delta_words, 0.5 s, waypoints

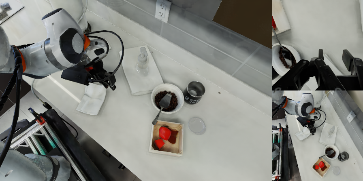R -111 666 347, 38 90 -22, -78 44 44, 36. Camera 820, 0 90 44, 100 0 0

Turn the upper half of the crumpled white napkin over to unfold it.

R left 173 down 57 near 1 tipnear 8 ccw 14 tipright 11 close 1
